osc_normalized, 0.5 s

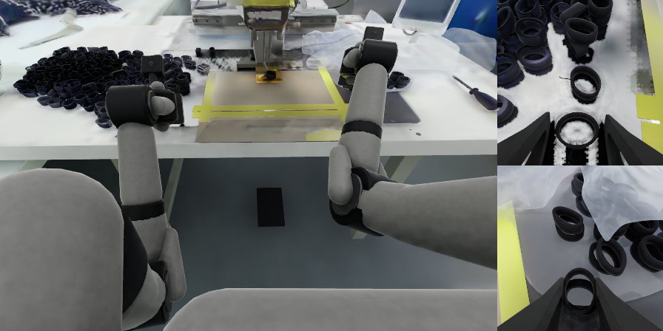R 722 -242 31, 78 -26 -58, -32 -95 0, 26. L 592 266 17, 81 9 -57, 11 -99 -1, 47. Base. Camera 66 60 368, 69 1 -72, 1 -100 0

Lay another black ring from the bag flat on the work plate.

[-0.069, 0.275, 0.238, -0.027, -0.042, 0.380, 0.51, -0.006, 0.012, 0.136, 0.010, -0.037, 0.004, -0.09, 0.000, 0.000, 0.000]
